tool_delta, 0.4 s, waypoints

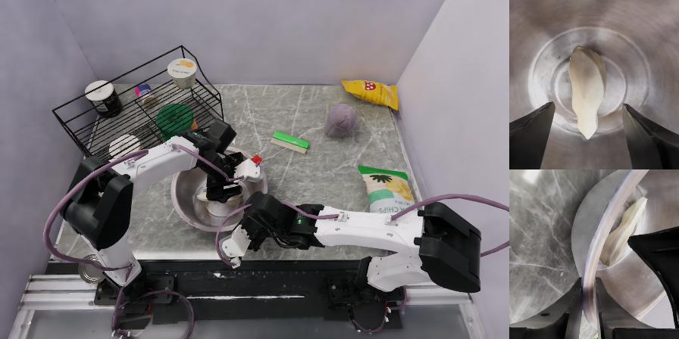R -8 760 292, -61 76 23, -54 -61 58, 15. L -68 780 394, 43 90 -2, -1 -2 -100, 74. Camera 861, 2 86 51, 100 -2 0

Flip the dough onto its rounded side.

R500500500500500500492 L486496532501501502500
